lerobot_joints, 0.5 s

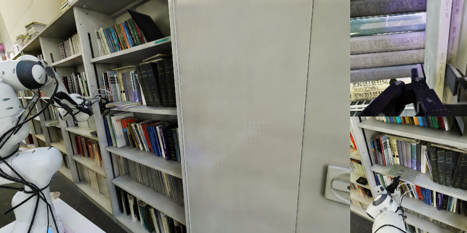R joints 51 -6 -14 -128 -122 126 46, 612 286 466, 99 -10 2, 2 0 -100, 32. Camera -131 -813 611, 79 58 -21, 58 -81 -8
{"j1.pos": 50.8, "j2.pos": -5.5, "j3.pos": -13.8, "j4.pos": -128.5, "j5.pos": -122.4, "j6.pos": 126.1, "j7.pos": 45.8, "grip.pos": 37}

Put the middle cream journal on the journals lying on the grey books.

{"j1.pos": 50.6, "j2.pos": -4.5, "j3.pos": -13.9, "j4.pos": -127.3, "j5.pos": -121.6, "j6.pos": 127.0, "j7.pos": 45.2, "grip.pos": 37}
